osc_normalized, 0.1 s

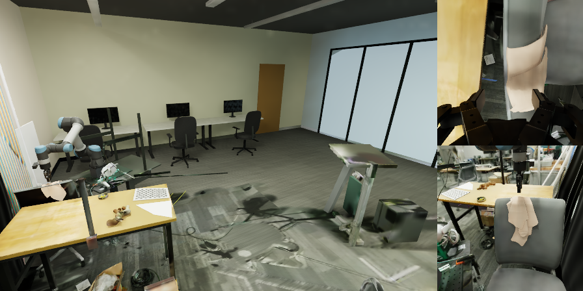R 578 293 171, 0 0 -100, -47 -88 0, 65. Camera 1218 2457 1076, -80 -50 -33, -53 85 0

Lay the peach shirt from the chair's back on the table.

[-0.001, 0.000, -0.003, 0.000, 0.000, 0.000, -0.53]
